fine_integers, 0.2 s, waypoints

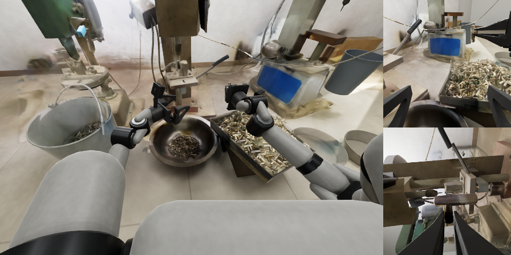R 609 -97 554, 97 24 -9, -10 2 -99, 10. L 545 102 524, 64 -77 -3, -77 -64 0, 89. Base. Camera 65 60 876, 70 -1 -72, 0 -100 1
60893,-9662,55354,-13554,11134,-9582,1016,54538,10151,52362,17358,-8047,16739,8938,0,0,0

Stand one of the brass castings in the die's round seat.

60894,-9679,55349,-13552,11138,-9582,0,54553,10160,52367,17367,-8032,16740,8938,969,-266,192
